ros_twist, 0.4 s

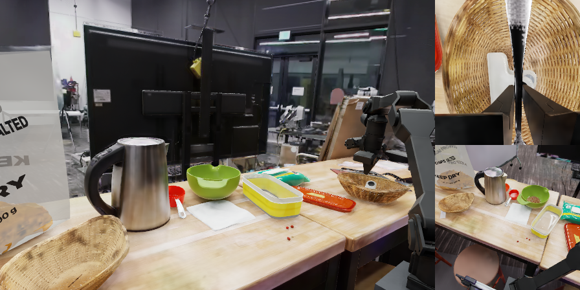R 310 -387 103, 10 -13 -99, 19 -97 15, 6. Camera -111 597 339, 79 -58 -18, -58 -81 5

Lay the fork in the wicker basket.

twist: {linear: {x: 0.004, y: 0.000, z: -0.045}, angular: {x: 0.00, y: 0.00, z: 0.00}}
gripper: {position: 0.000}
